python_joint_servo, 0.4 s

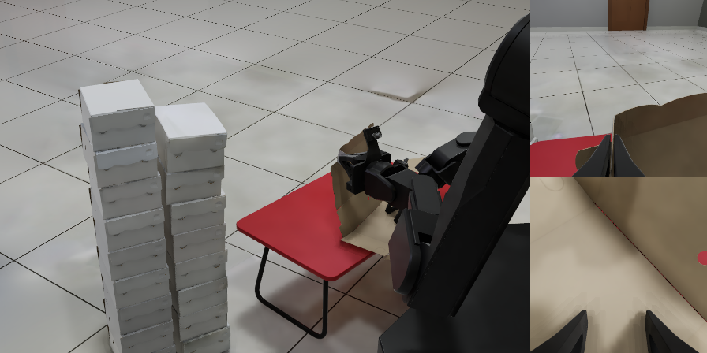R joints -10 23 23 -72 -9 43 21, 392 -137 15, 39 61 -69, 85 -53 1, 41. L joints 14 -8 -56 86 18 40 -1, 459 -17 183, 97 -24 -7, -24 -97 1, 3. Camera -272 1057 871, 58 -65 -49, -75 -66 -1
right.servo_j([-0.166, 0.400, 0.397, -1.264, -0.163, 0.743, 0.371])
right.gripper.move(0.041)
left.servo_j([0.249, -0.132, -0.974, 1.504, 0.314, 0.706, -0.025])
left.gripper.move(0.003)

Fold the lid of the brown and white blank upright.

right.servo_j([-0.164, 0.396, 0.400, -1.257, -0.174, 0.748, 0.384])
right.gripper.move(0.040)
left.servo_j([0.172, -0.165, -1.010, 1.509, 0.212, 0.720, 0.144])
left.gripper.move(0.000)
